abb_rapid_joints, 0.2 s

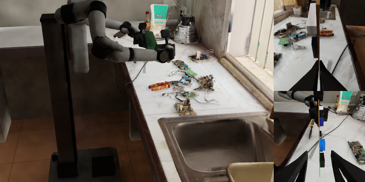R joints -14 63 -18 -105 46 -9 -84, 453 -141 179, -18 96 -22, 98 18 -1, 41. L joints 14 64 -6 -132 36 1 -51, 418 66 123, 17 -96 -22, -99 -17 0, 2. Torso joints 703. Base. Camera 82 -1849 814, 13 88 -45, 99 -14 0
T_ROB_R: MoveAbsJ [-13.8,62.5,-18.2,-104.6,46.0,-8.8,-84.0], vmax, fine, tool0;
T_ROB_R: g_MoveTo 41.1;
T_ROB_L: MoveAbsJ [13.7,64.0,-5.7,-132.1,36.1,0.7,-51.2], vmax, fine, tool0;
T_ROB_L: g_MoveTo 2.3;
Set_torso [703.3];
Set_base [0.0,0.0,0.0];

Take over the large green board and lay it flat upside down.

T_ROB_R: MoveAbsJ [-14.1,62.8,-16.8,-101.3,47.4,-9.8,-87.6], vmax, fine, tool0;
T_ROB_R: g_MoveTo 49.5;
T_ROB_L: MoveAbsJ [12.9,63.6,-6.6,-129.4,31.6,-5.0,-51.6], vmax, fine, tool0;
T_ROB_L: g_MoveTo 0.0;
